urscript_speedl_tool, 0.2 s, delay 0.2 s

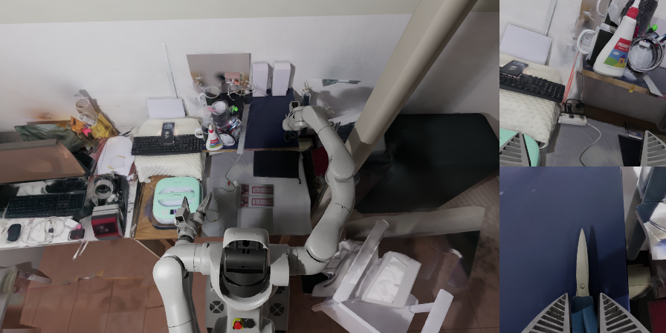R 211 1221 941, -4 86 50, 100 1 6, 28. L -245 1235 536, 6 34 94, 95 -31 5, 119. Camera 1597, 0 87 49, 100 0 0

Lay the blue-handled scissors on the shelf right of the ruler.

speedl(in_tool([0.002, 0.002, 0.001, -0.01, -0.02, 0.00]), a=5) # right
rq_move(157) # right
speedl(in_tool([0.000, 0.000, 0.000, 0.00, 0.00, 0.00]), a=5) # left
rq_move(2) # left
